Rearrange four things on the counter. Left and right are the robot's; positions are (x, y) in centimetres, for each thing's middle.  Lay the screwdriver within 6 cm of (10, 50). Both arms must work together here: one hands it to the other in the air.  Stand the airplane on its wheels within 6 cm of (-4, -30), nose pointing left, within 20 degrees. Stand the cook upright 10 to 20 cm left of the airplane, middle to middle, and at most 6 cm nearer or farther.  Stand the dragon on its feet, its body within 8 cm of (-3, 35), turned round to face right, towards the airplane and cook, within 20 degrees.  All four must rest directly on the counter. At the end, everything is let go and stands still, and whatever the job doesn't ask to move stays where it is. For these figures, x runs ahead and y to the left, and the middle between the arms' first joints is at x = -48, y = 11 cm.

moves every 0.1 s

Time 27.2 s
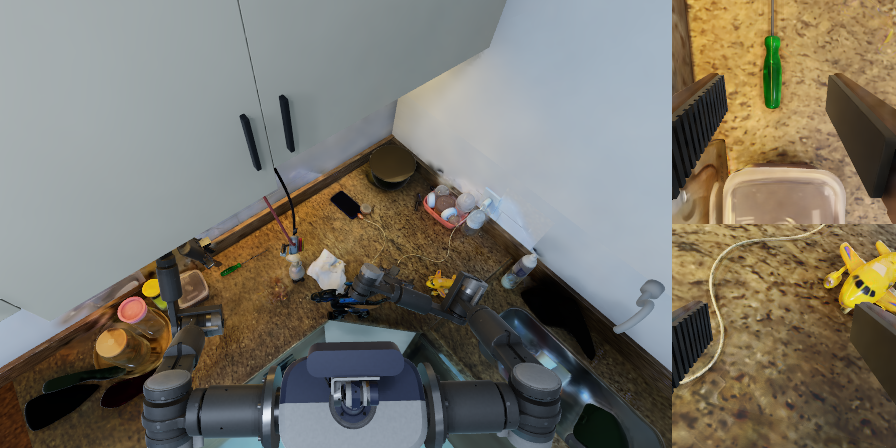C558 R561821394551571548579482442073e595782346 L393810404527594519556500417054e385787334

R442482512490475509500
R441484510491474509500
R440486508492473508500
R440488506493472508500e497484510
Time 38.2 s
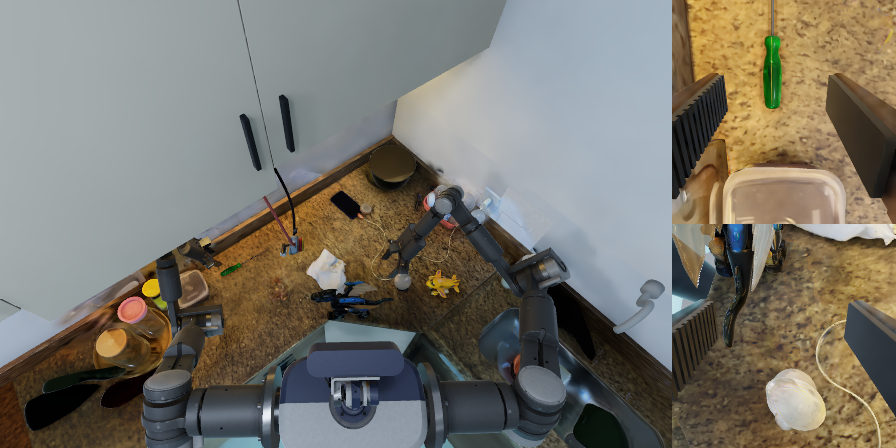C558 R542801388462591484481510598068e633754358 L393810404527594519556500417054e385787334

R440486474501501492500
R441488473503501492500
R441489472503502492500
R442489472505502492500e434491508
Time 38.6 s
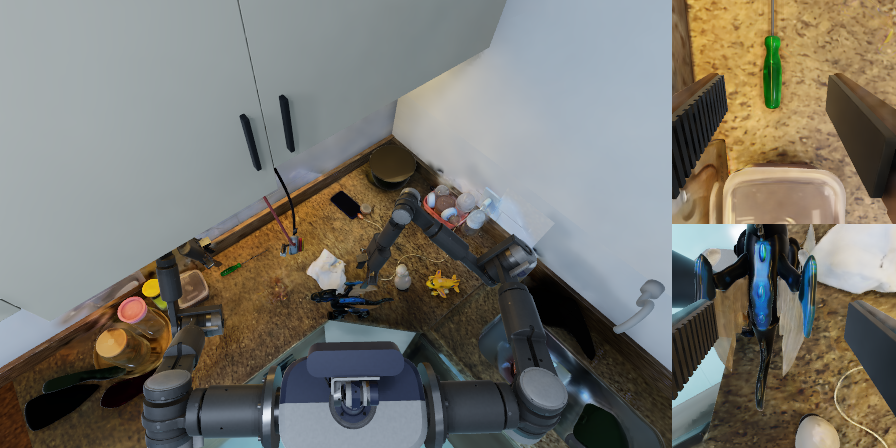C558 R519797378473596488488509599068e611749364 L393810404527594519556500417054e385787334

R443490472506502492500e432491503
R448495474506502494500
R457500479506502495500
R474506487504500497500
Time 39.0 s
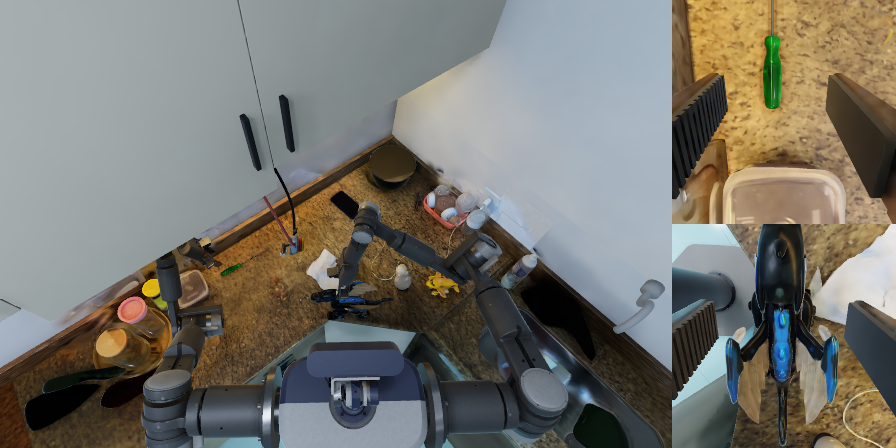C558 R501796368481598497493501600068e590746364 L393810404527594519556500417054e385787334

R486509493
R496506498
R499502499
hold
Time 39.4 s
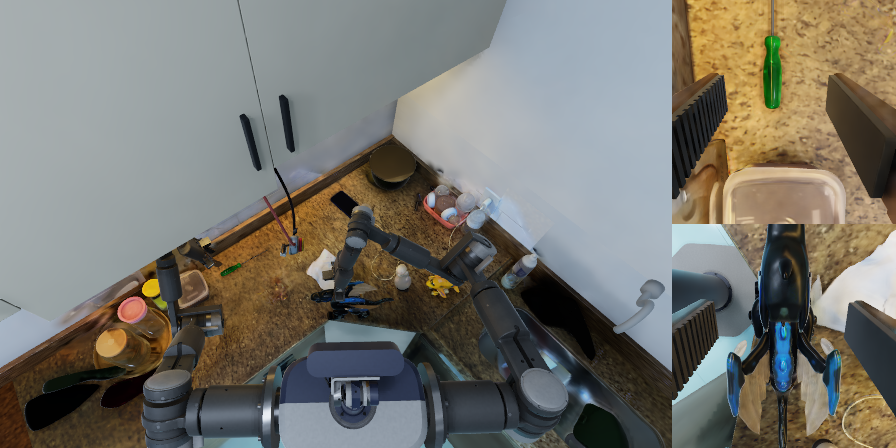C558 R499797368482598499493500600068e587746363 L393810404527594519556500417054e385787334

hold
R499505500
R498510501
R496522501
R494531500
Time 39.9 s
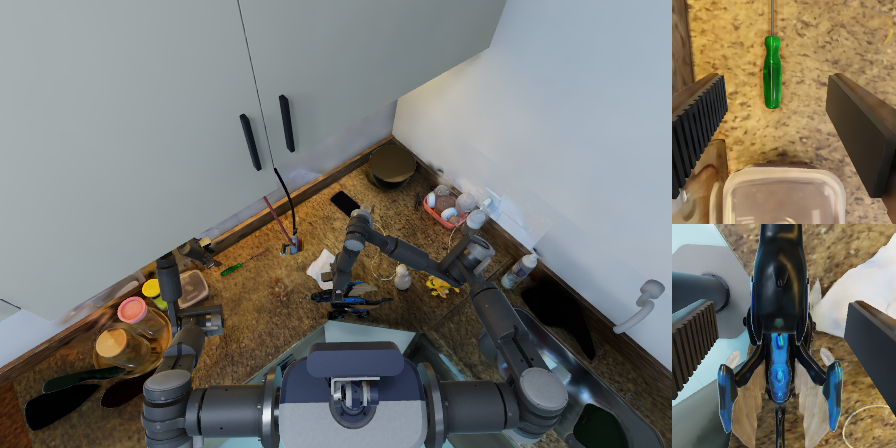C558 R497803369482598499493500600068e587749362 L393810404527594519556500417054e385787334

R496529498
R497523498
R497516499
R498512499
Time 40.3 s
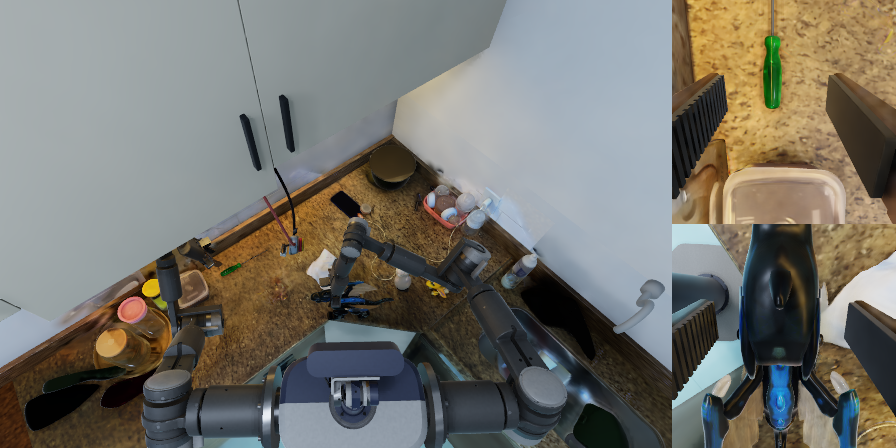C558 R496812368482598499493500600068e587753361 L393810404527594519556500417054e385787334

R499506499
hold
hold
hold
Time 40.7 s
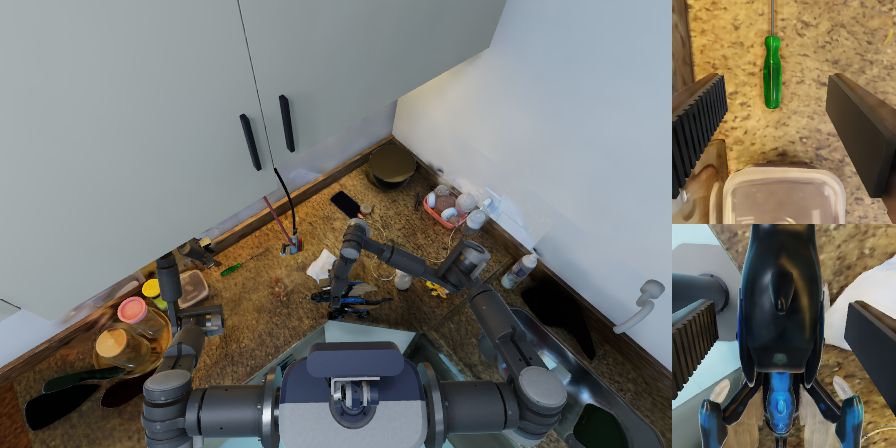C558 R496813368482598499493500600068e587754361 L393810404527594519556500417054e385787334

R500500500500501500460
R500500500501501500460
R500500500501500500460
R500500500500500500460
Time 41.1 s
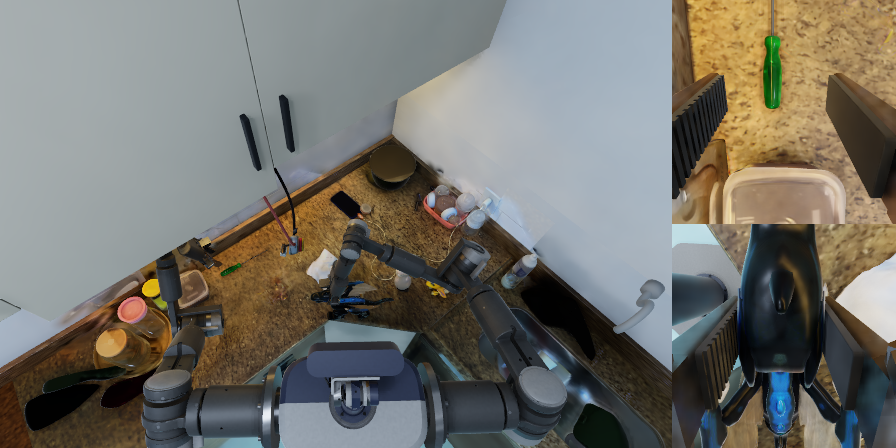C558 R496813368482598499493499600039e587754361 L393810404527594519556500417054e385787334

R500500500500500500462
R500500501500500500462
R500500501500500500462
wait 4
R500494501
R500489502500501500490
R504479507500508500490
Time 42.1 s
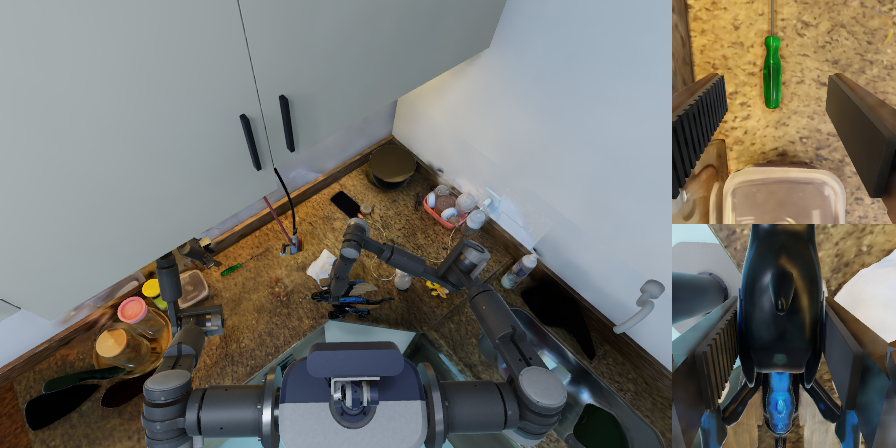C558 R496811369483599499495500600039e587753361 L393810404527594519556500417054e385787334

R508470511501513500490
R514469516501520500490
R519472520501527500490
R522480522501529501490
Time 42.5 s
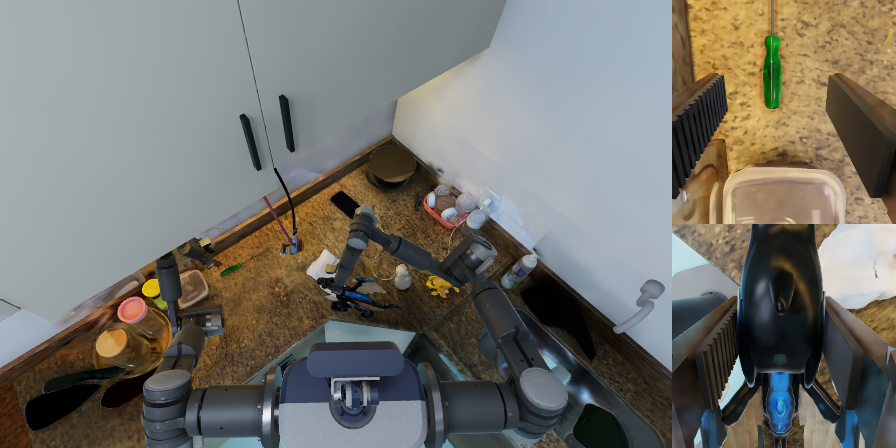C558 R502799375484599505529500596039e589748363 L393810404527594519556500417054e385787334

R523486523501529501490
R525495525500530501490
R526500525500530501490
R528502522500529501490
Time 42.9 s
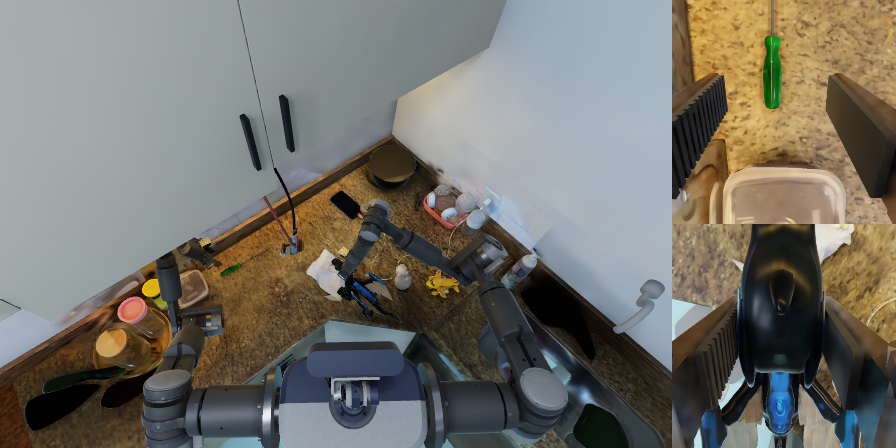C558 R512796385486598513568500574039e595748364 L393810404527594519556500417054e385787334

R528502518500529500490
R527505515500530500490
R524506513500530500490
R521511512500529500490
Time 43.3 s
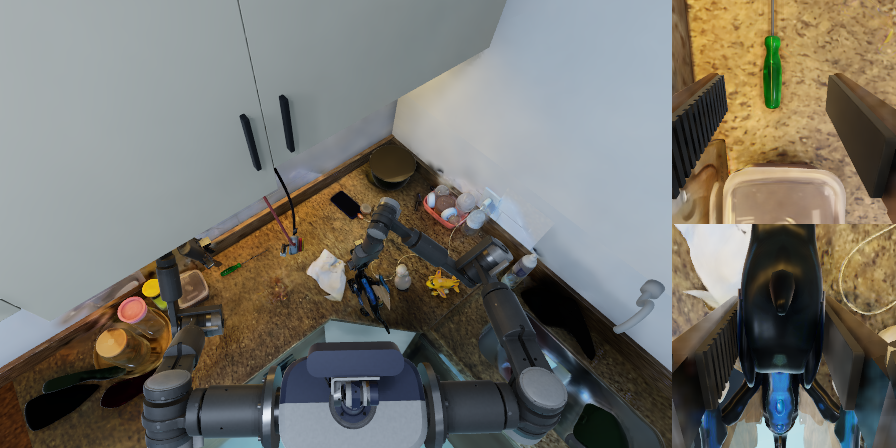C558 R523799392493598518593500536039e599752363 L393810404527594519556500417054e385787334

R519513512499528500490
R515516510499524500490
R512519508499520500490e497516494
R507517504499512500490e497515494
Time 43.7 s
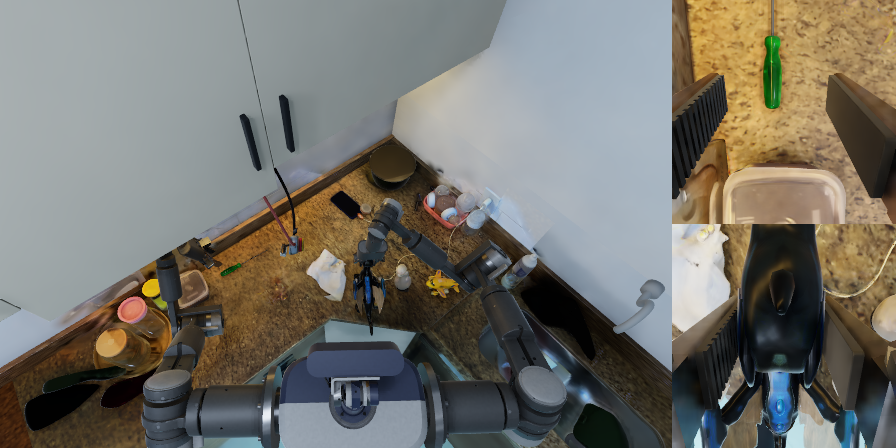C558 R529806397500598518600500503039e599756362 L393810404527594519556500417054e385787334

R502515500499505500490
R501508500
R500502500
hold
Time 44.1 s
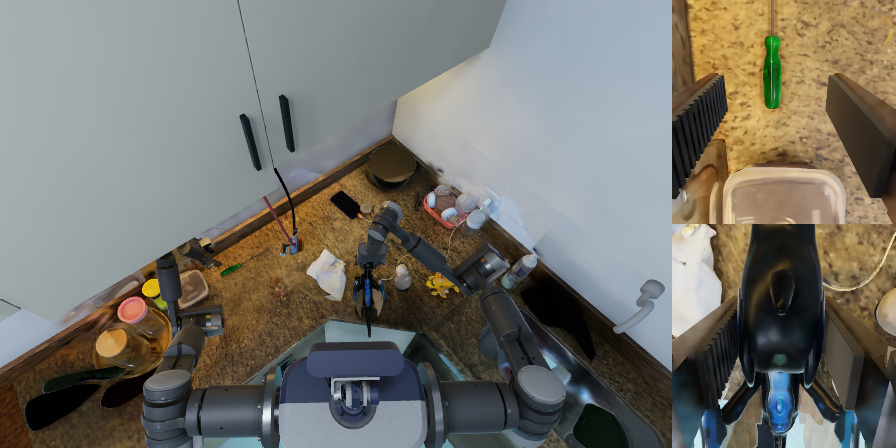C558 R530809396500599517600499500039e599759361 L393810404527594519556500417054e385787334

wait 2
R500504500
R500508500
R500510499
R500510499
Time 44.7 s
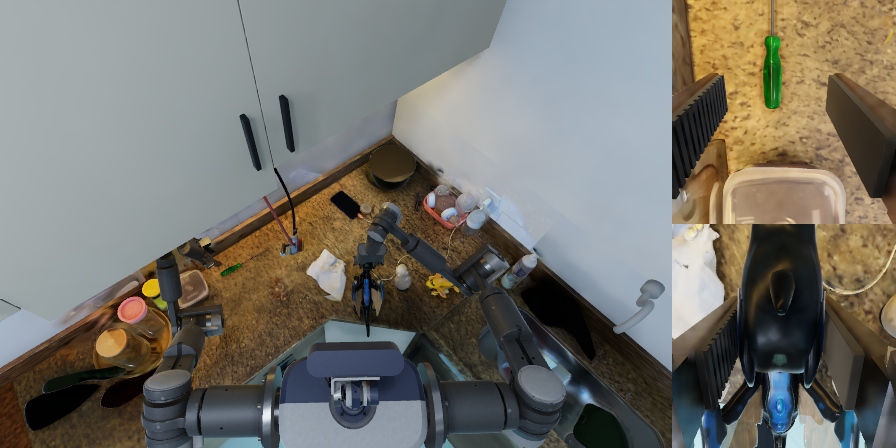C558 R529811397500598518600500500039e599760360 L393810404527594519556500417054e385787334

R501506500
hold
hold
hold
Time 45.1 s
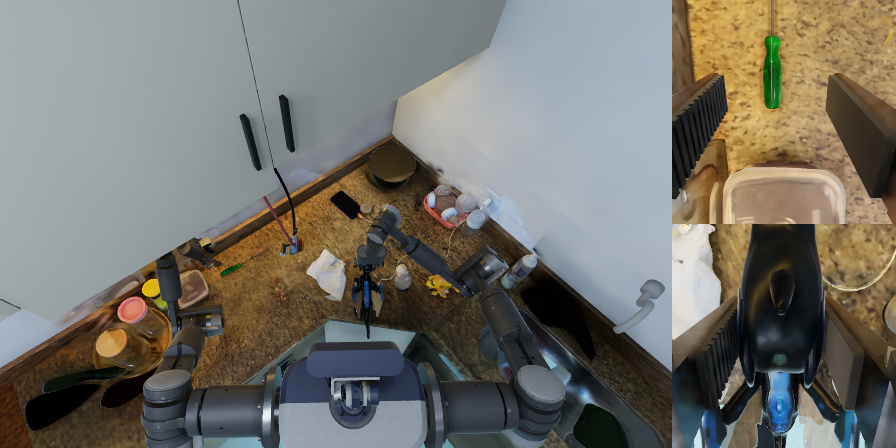C558 R529813396500599517600500501039e599761360 L393810404527594519556500417054e385787334

hold
R500500500500500500522
R500500500500500500522
R500500500500500500521
R500500500500500500508
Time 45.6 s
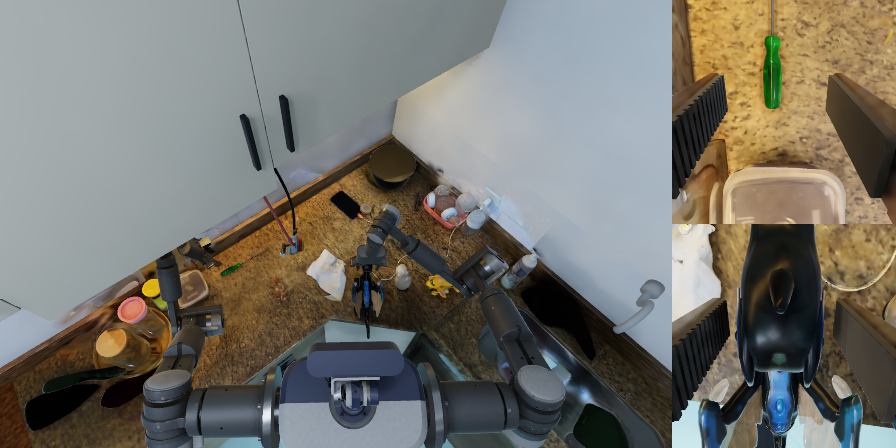C558 R529813396500599517600500500058e599761360 L393810404527594519556500417054e385787334

hold
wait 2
R500500500498500500500
R500500499495500500500
R499500499489500501500
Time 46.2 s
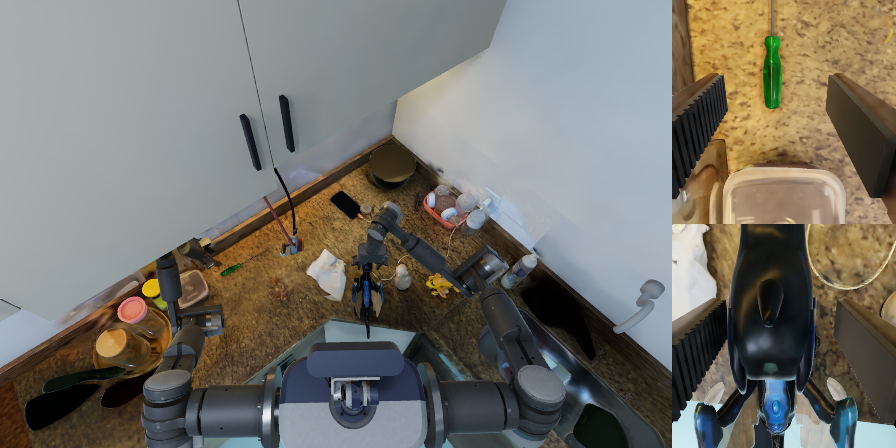C558 R530813397501599512600499500058e598760360 L393810404527594519556500417054e385787334

R499500499484500502500
R499499500479501502500
R499499499475501502500
R498497499478501502500
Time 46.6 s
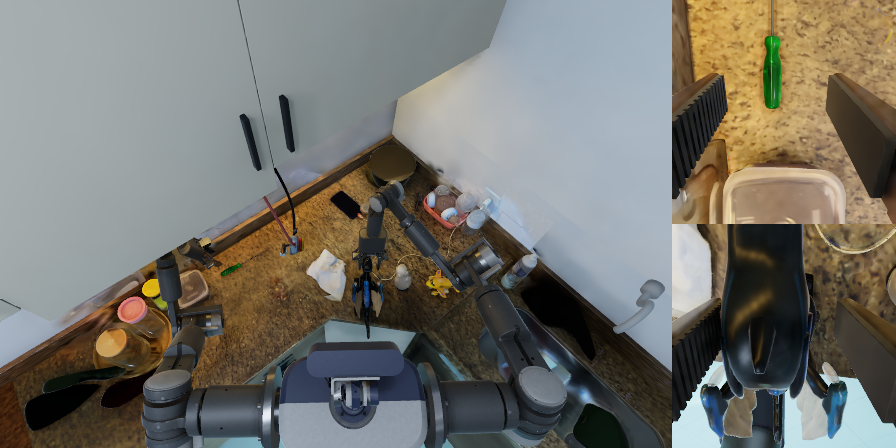C558 R530814396499598481600501500058e591752362 L393810404527594519556500417054e385787334

R498497499482501502500
R497497499487501502500
R498498499492501501500
R498498499496500500500
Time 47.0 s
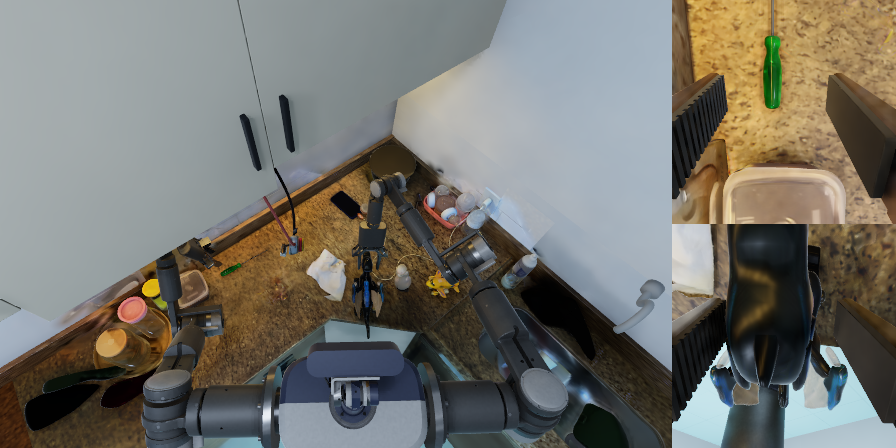C558 R530813396497594465600503499058e583743363 L393810404527594519556500417054e385787334

R498498499
R498499499
hold
hold
hold
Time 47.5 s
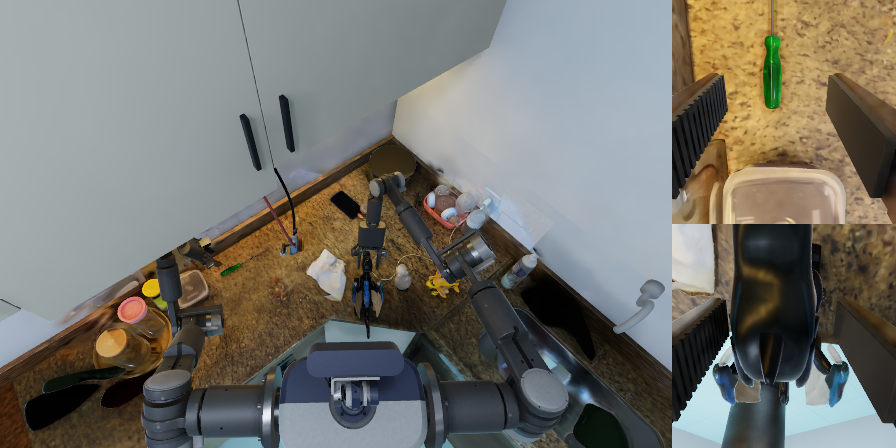C558 R530813395497593465600503499058e582742363 L393810404527594519556500417054e385787334

R500500500500500500460
R500500500500500500460
R500500500500500501460
R500500500500500500461
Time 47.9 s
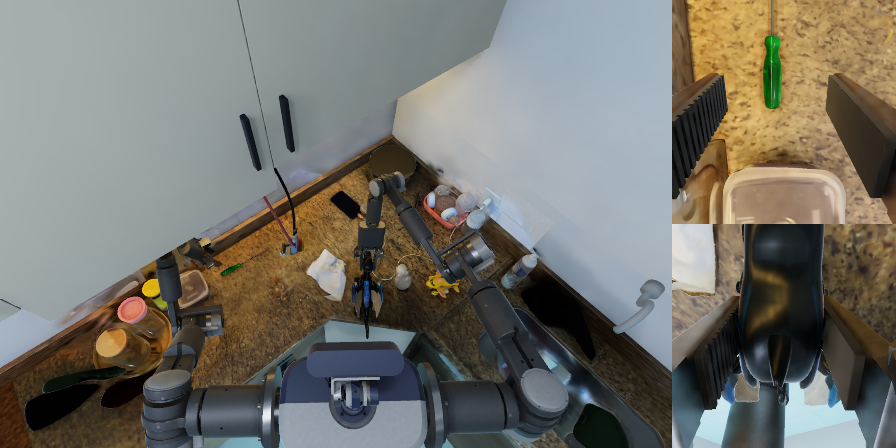C558 R529813396497594465600503499039e582742363 L393810404527594519556500417054e385787334

R500500500500500500461
R500499500500500500461
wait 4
R500495499
R500490499
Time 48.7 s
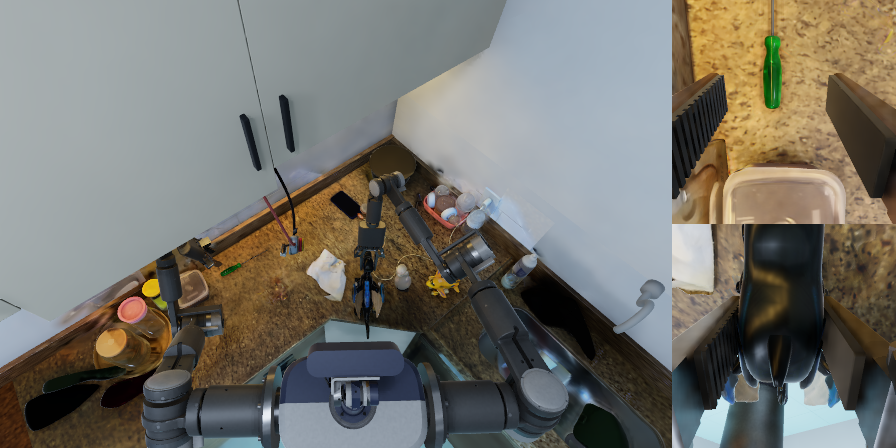C558 R530812395497594465600503499039e582742363 L393810404527594519556500417054e385787334

R494479499501507500490
R489470500501513500490
R479471500501520501490
R471475500501526501490
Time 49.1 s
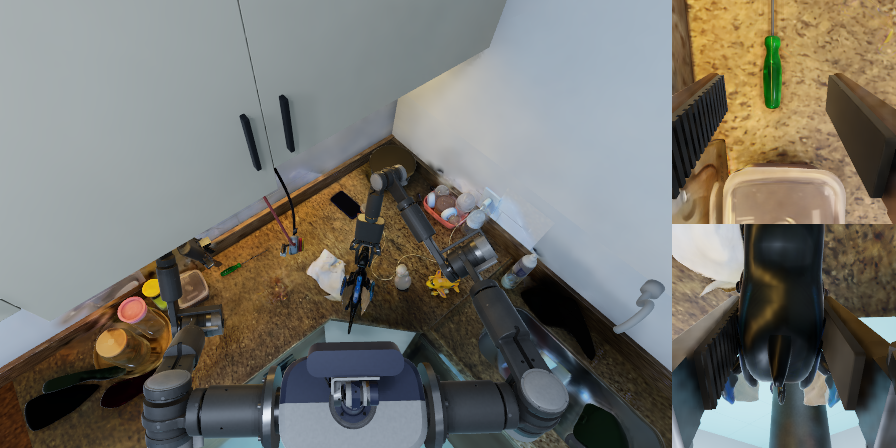C558 R523800395489594468596502474039e583742364 L393810404527594519556500417054e385787334

R464482498501527502490
R461488497501529502490
R458494494500528502490
R456497492500528502490
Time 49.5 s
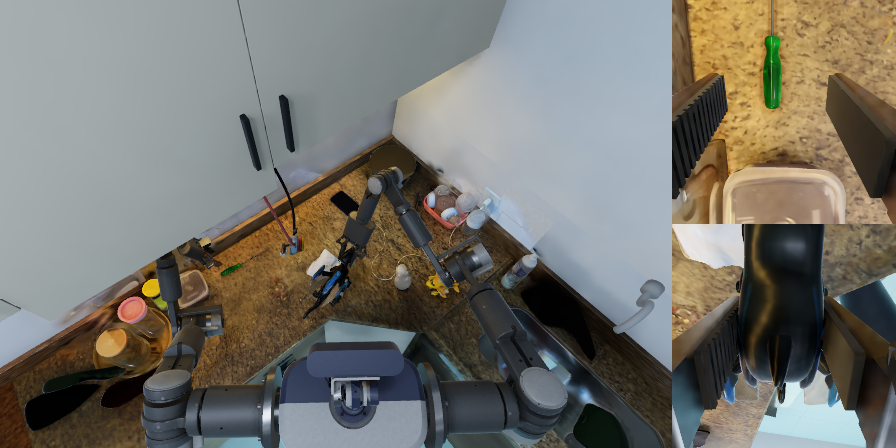C558 R507796394475594477575504434039e581748361 L393810404527594519556500417054e385787334

R456500486500529501490
R458503481499528501490
R459507478499528502490
R459510478499528502490e489525485
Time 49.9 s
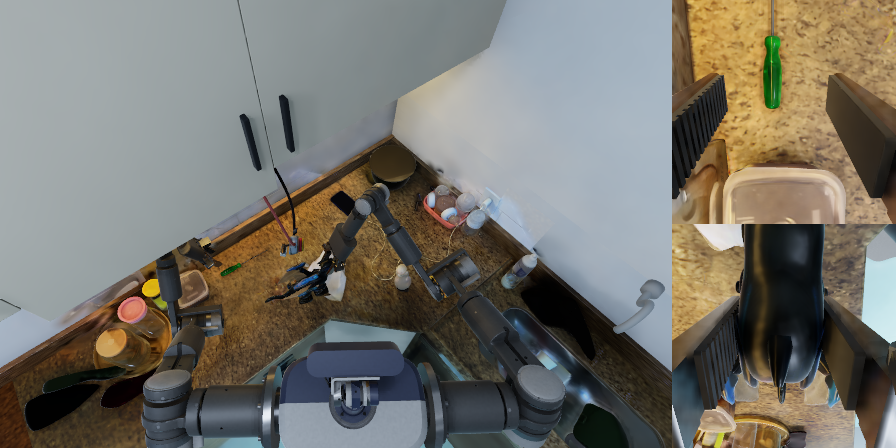C558 R490797388466593490537504407039e575759356 L393810404527594519556500417054e385787334

R457514481500527501490e484517486
R456517486500527499490
R459517489500522499490
R464518490500516500490
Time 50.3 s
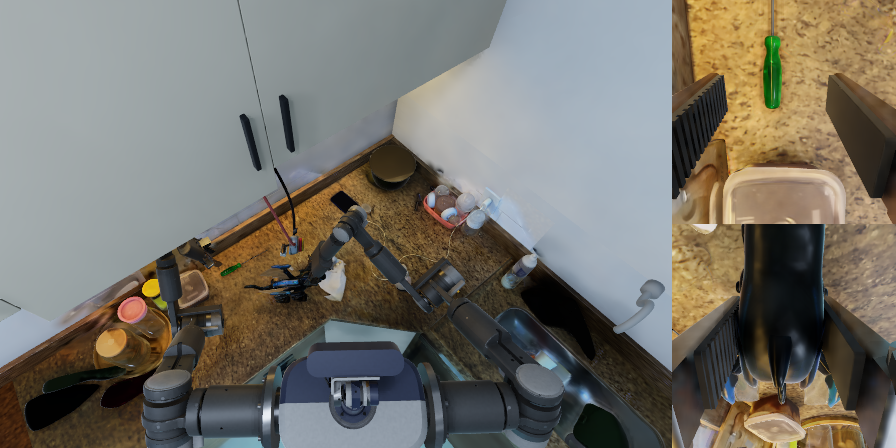C558 R474805383465594503501504400039e567764349 L393810404527594519556500417054e385787334

R479516494500509500490e491502493
R490513495499503500490e499501499
R499508500
R500502500
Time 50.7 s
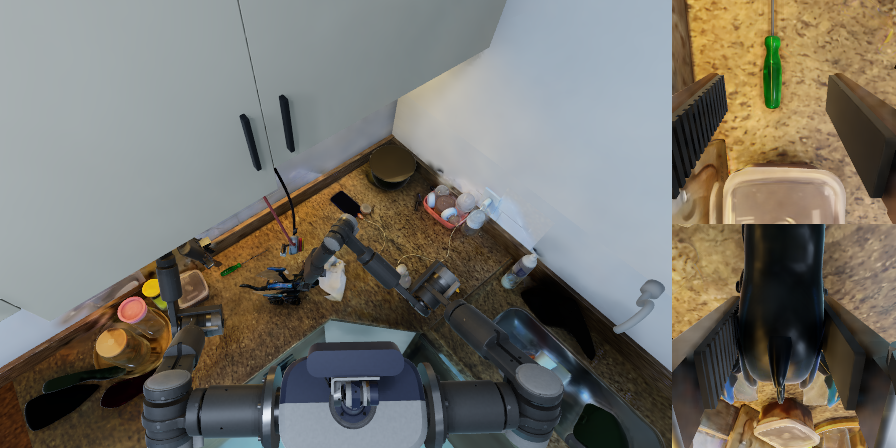C558 R469809381465594505495503400039e565765347 L393810404527594519556500417054e385787334

hold
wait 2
R500503500
R500507500
R500509500
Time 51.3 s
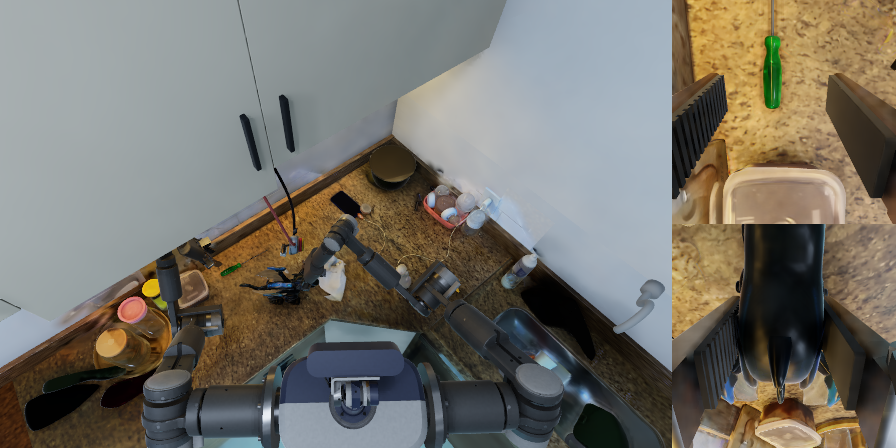C558 R469810382465594505495504400039e565766347 L393810404527594519556500417054e385787334

R500509500
R500505499
R500502499
hold
